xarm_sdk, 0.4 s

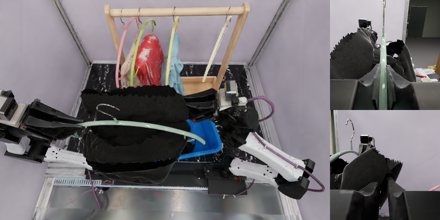R 80 -33 551, 2 77 63, 100 -6 4, 10. L -4 212 564, -5 -90 43, -100 5 0, 11. Camera -194 -18 972, 50 3 -87, 3 -100 -1
right.set_servo_cartesian([80.0, -33.3, 550.6, 3.5, -50.6, -95.9])
right.set_gripper_position(97)
left.set_servo_cartesian([-3.7, 212.1, 564.5, 0.3, -64.4, 86.7])
left.set_gripper_position(107)

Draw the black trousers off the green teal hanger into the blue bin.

right.set_servo_cartesian([112.4, -30.7, 540.4, -7.4, -53.1, -91.7])
right.set_gripper_position(0)
left.set_servo_cartesian([-14.8, 211.4, 555.6, 0.5, -65.6, 82.1])
left.set_gripper_position(0)
